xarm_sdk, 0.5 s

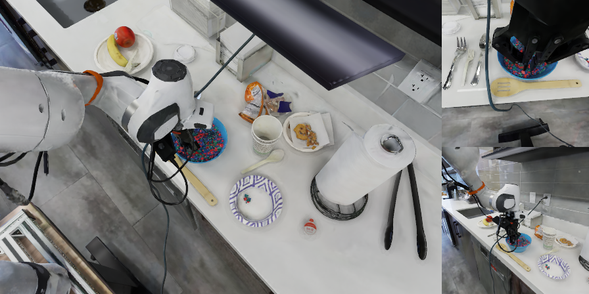R 539 -20 70, -1 1 -100, -18 -98 -1, 15. Camera 302 -369 876, 34 30 -89, 66 -75 0
arm.set_servo_cartesian([539.4, -19.8, 70.2, -179.5, 0.5, -10.3])
arm.set_gripper_position(148)

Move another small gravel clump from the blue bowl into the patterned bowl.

arm.set_servo_cartesian([538.5, -19.8, 48.1, -179.8, 0.0, -10.2])
arm.set_gripper_position(154)
